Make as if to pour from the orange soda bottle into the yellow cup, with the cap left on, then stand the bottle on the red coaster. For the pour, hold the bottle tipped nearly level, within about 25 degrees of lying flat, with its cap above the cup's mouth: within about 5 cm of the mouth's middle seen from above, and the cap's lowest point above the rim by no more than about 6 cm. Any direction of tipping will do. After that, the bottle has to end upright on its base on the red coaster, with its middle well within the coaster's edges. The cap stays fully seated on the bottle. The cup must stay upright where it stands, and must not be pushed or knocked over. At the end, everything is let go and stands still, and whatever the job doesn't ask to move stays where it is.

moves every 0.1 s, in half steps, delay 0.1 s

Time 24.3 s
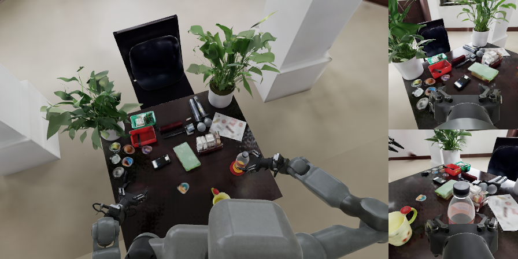C565 R556821355423557529536501593087e648723266 L430799320522560577596501471090e428755176

R584410481
R581412482
R551444492
R524476502
R504496500
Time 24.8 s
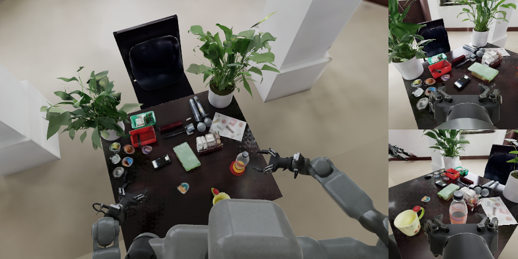C565 R571805350424557530536500593088e653715251 L430799320522560577596501471090e428755176

hold
hold
hold
hold
hold
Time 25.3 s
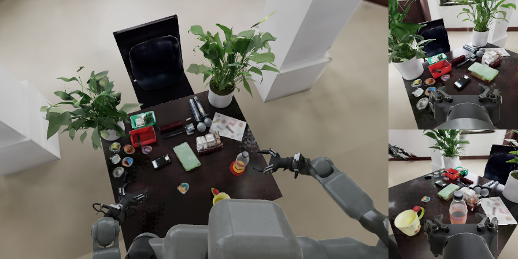C565 R571805350424557530537500593088e653715251 L430799320522560577596501471090e428755176

hold
hold
hold
hold
hold
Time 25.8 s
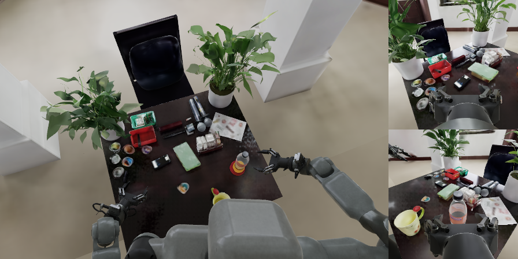C565 R571804350424557530537500593088e653715250 L430799320522560577596501471090e428755176

hold
hold
hold
hold
hold
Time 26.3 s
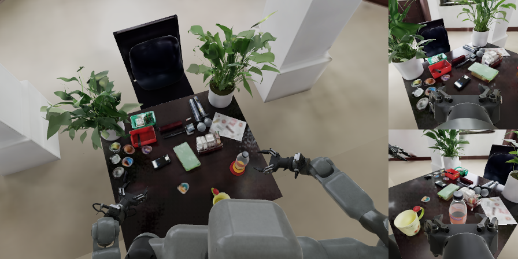C565 R571804350424557530537500593088e653715250 L430799320522560577596501471090e428755176

done
